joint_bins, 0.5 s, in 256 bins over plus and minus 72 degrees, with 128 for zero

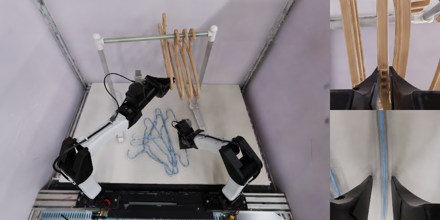R joints 35 100 52 -19 11 24, 292 -125 17, 44 6 -90, 15 -99 1, 28. L joints -34 98 81 21 2 -87, 433 -32 399, 81 -59 8, -9 2 100, 12. Camera -116 -4 958, 57 0 -82, 1 -100 1

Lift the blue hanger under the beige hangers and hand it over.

128 128 128 128 128 128 82 125 126 121 129 125 126 0
